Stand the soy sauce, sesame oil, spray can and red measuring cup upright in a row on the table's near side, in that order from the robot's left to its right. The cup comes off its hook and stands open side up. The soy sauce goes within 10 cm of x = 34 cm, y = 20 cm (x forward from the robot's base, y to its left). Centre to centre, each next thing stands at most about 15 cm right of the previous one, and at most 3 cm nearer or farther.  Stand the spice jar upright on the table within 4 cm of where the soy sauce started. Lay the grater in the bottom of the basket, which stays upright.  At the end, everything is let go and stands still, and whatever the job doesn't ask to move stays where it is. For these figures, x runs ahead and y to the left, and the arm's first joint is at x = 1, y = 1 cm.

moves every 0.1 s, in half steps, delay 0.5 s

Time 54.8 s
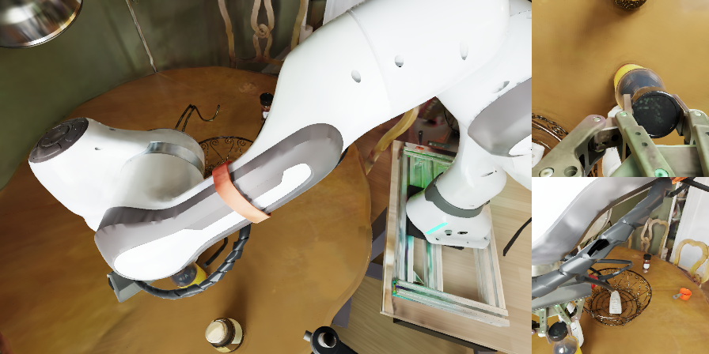C557 R453639286511598486419501441039e560542317

hold
hold
hold
R497480495
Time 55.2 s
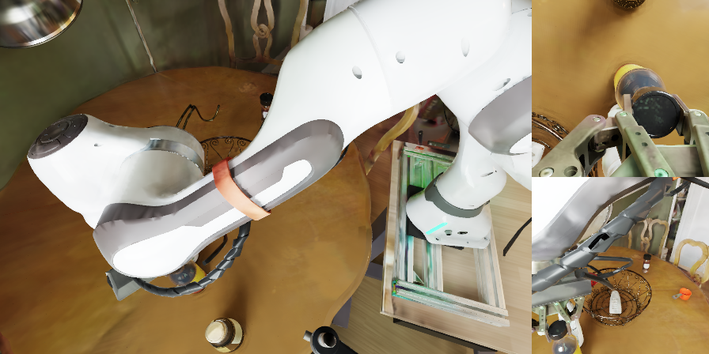C557 R453639286510598486419500441039e560542318

R494460488
R516424491
R542396497
R576382509500500498490
R602380520
R621400528
R626422533503502497490
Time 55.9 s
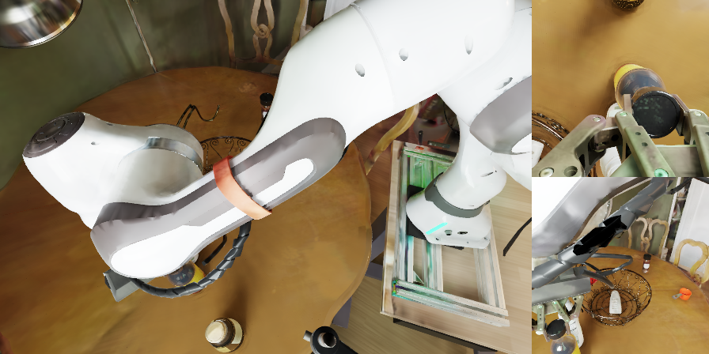C557 R452636286510599486420500440039e561541318

R623448535
R617466537501502496490
R612484538
R605492541
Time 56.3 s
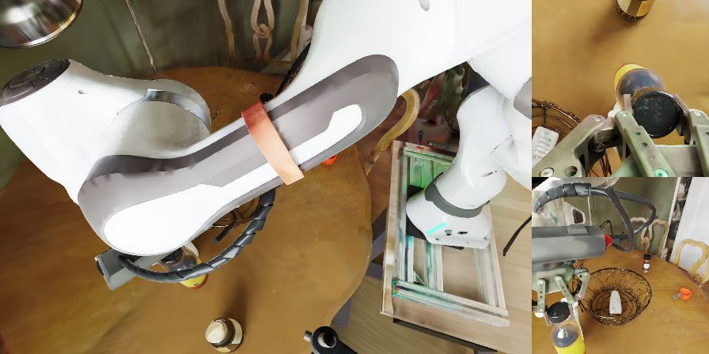C557 R459620287509599486421498439039e569533320

R599502544500502500490
R592508546
R589514551
R586516553499500504490
